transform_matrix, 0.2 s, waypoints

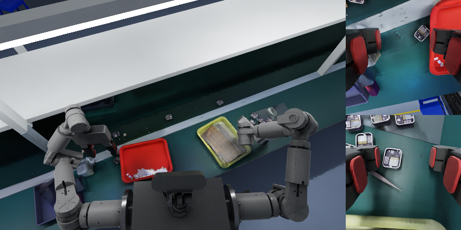R 504 -565 25, 28 -50 -82, -87 -49 0, 106. L 377 426 122, -3 0 -100, -2 -100 0, 106. Camera -115 13 1293, 53 -1 -85, -5 -100 -2
right matrix: 0.406 -0.869 0.283 0.504 -0.712 -0.495 -0.498 -0.565 0.573 0.000 -0.820 0.025; gripper: 0.106
left matrix: 0.999 -0.025 -0.025 0.377 -0.025 -1.000 -0.002 0.426 -0.025 0.003 -1.000 0.122; gripper: 0.106

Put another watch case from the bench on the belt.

right matrix: 0.406 -0.869 0.283 0.510 -0.712 -0.495 -0.498 -0.561 0.573 0.000 -0.820 0.025; gripper: 0.102
left matrix: 0.999 -0.025 -0.025 0.379 -0.025 -1.000 -0.002 0.425 -0.025 0.002 -1.000 0.123
